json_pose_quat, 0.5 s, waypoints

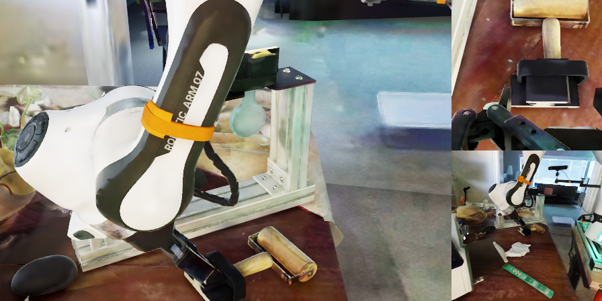R 480 -73 68, -41 -47 -78, -77 64 1, 88. Camera 252 527 610, 26 -84 -48, -95 -30 0
{"arm": {"position": [0.480, -0.073, 0.068], "rotation": [0.301, 0.402, -0.854, 0.136], "gripper": 0.088}}

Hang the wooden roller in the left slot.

{"arm": {"position": [0.475, -0.080, 0.038], "rotation": [0.293, 0.402, -0.857, 0.133]}}
